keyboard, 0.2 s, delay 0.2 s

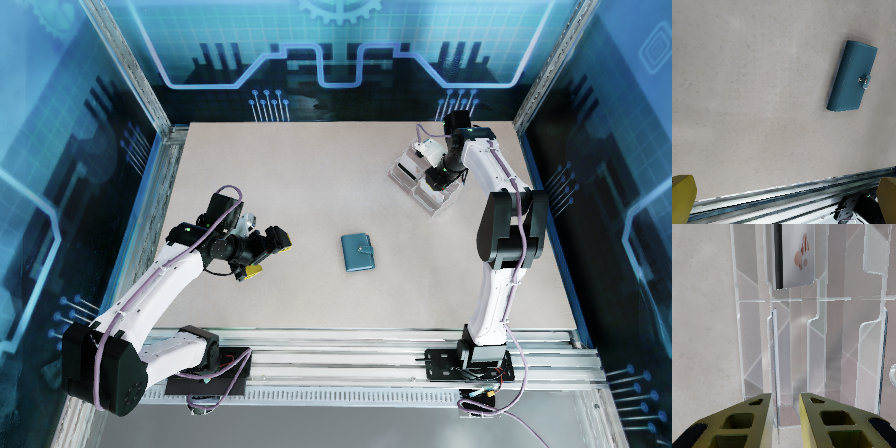R 268 849 617, -7 96 26, 78 -11 62, 14. L -158 814 375, 53 82 20, 76 -57 32, 93. Camera 953, -1 87 50, 100 1 0

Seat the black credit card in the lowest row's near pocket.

R> d5 r27 s1 i4 l5
